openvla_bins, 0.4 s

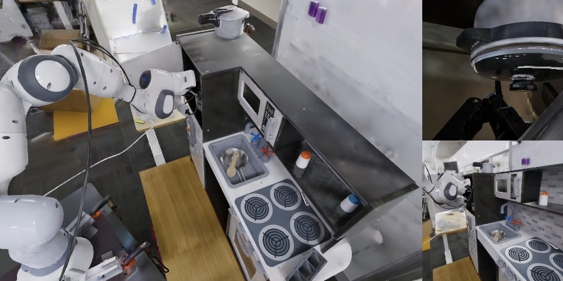R -10 -235 1072, 65 -6 76, -64 -57 51, 52. Camera 816, 0 -66 -75

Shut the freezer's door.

104 132 111 124 124 130 148
